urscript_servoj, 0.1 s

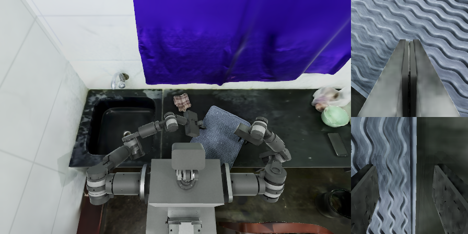R joints 145 -59 50 115 70 -126 -85, 305 -393 34, 1 0 -100, -52 -86 -1, 36. L joints -131 -107 158 -72 -44 55 15, 399 -146 31, 6 -75 -66, -100 -8 1, 0. Camera -122 36 1208, 46 1 -89, 0 -100 -1
servoj([2.5271, -1.0312, 0.8715, 2.0015, 1.2220, -2.2071, -1.4868]) # right
rq_move(147) # right
servoj([-2.2890, -1.8725, 2.7498, -1.2629, -0.7743, 0.9669, 0.2673]) # left
rq_move(255) # left

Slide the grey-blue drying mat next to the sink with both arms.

servoj([2.5217, -1.0282, 0.8700, 2.0012, 1.2170, -2.2028, -1.4945]) # right
rq_move(150) # right
servoj([-2.2878, -1.8740, 2.7490, -1.2591, -0.7757, 0.9667, 0.2696]) # left
